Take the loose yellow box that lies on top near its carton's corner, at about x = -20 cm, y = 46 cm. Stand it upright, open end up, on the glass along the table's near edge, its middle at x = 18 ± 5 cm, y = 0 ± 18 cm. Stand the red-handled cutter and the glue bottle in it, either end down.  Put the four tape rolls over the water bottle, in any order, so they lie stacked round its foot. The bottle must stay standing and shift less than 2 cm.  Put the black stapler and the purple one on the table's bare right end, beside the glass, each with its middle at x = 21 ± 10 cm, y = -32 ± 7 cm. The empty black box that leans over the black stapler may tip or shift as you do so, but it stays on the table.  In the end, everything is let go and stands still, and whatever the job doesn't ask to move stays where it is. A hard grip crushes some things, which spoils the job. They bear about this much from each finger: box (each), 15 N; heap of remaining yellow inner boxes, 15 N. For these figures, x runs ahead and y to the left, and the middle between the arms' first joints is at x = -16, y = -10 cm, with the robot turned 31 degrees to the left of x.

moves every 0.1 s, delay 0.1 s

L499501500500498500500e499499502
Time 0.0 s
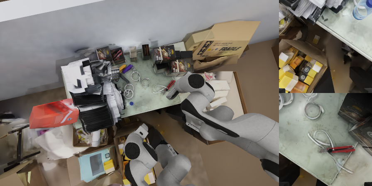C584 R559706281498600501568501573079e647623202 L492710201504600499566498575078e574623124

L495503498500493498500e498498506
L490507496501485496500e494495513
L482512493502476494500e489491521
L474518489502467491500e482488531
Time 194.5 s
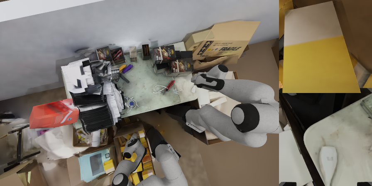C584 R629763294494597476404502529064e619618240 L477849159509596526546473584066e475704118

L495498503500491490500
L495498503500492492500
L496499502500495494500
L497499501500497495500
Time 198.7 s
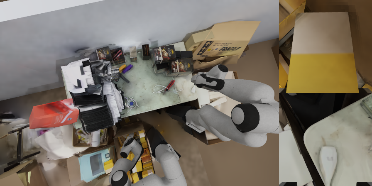C584 R629763294494597476404502529056e619618240 L474849160515595527533469589058e473700123

L501495498
L501495499
L501496499
L501496499
L501496499
L501496499
L501496499
L501496499
L501496499
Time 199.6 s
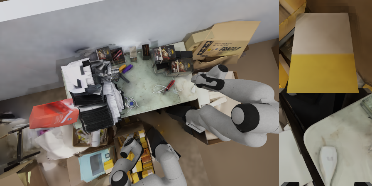C584 R629763294494597476404502529058e619618240 L474849160514595528532469589058e473700123

L501496499
L500496499
L500497499
hold
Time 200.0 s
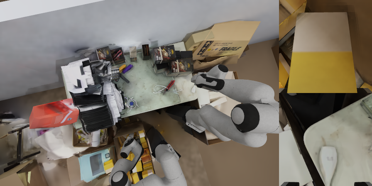C584 R629763294494597476404502529058e619618240 L475848160515595528532469589058e473700122

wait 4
L500503500
L500504500
L499505500
L499507501
L499507501
L499507501
L499507501500501499496
L499507501
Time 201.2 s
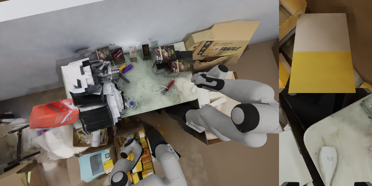C584 R629763294494597476404502529058e619618240 L475848160515595527533469589058e473699123

L499507501
L500507501
L500506501
L501506501
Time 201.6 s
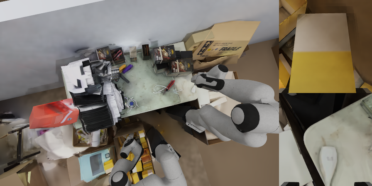C584 R629763294494597476404502529058e619618240 L474848160515595527533469589057e473699123

L501505501
L501505501
L501505501
L501505501
L501505501
L501505501
L501505501
L501505501
L502502501
L502498500
L503495500
L503491499
L504488499
L504485499
L504479498
L503474497
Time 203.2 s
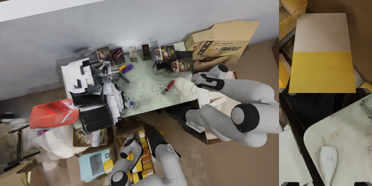C584 R629763294494597476404502529058e619618240 L474847160515595527533469589057e473698123

L503469496
L503466496
L503465496
L504465496
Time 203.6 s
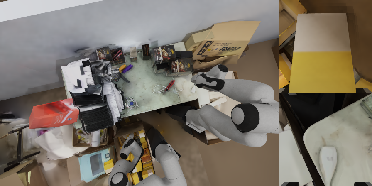C584 R629763294494597476404502529058e619618240 L474842159515595527535470589057e473694123

L504471497
L504477498
L504483499
L504487499501497499500
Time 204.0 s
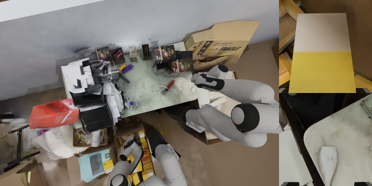C584 R629763294494597476404502529058e619618240 L474838158515595526535470589057e473689122

L503490499
L502493499
L501496499
hold
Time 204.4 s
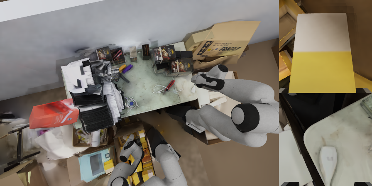C584 R629763294494597476404502529058e619618240 L475835158515595528533469589057e474686121

hold
L499502502
L499502501
L499502501
